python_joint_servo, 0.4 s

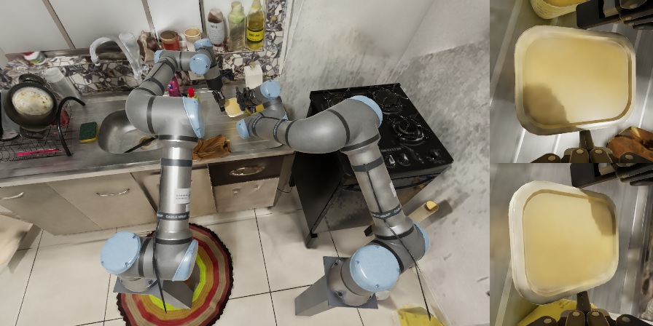R joints -55 -142 -76 -12 90 -84, 807 51 216, 53 37 -76, 68 35 64, 1. L joints -90 -146 -46 -95 76 62, 757 156 218, -28 -25 -93, -81 -45 37, 0. Camera -193 4 1159, 56 2 -83, 6 -100 1
right.servo_j([-0.956, -2.486, -1.320, -0.202, 1.566, -1.462])
right.gripper.move(0.001)
left.servo_j([-1.575, -2.544, -0.804, -1.652, 1.320, 1.078])
left.gripper.move(0.000)

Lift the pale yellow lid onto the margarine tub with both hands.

right.servo_j([-1.021, -2.470, -1.292, -0.251, 1.688, -1.597])
right.gripper.move(0.000)
left.servo_j([-1.607, -2.526, -0.807, -1.621, 1.270, 0.937])
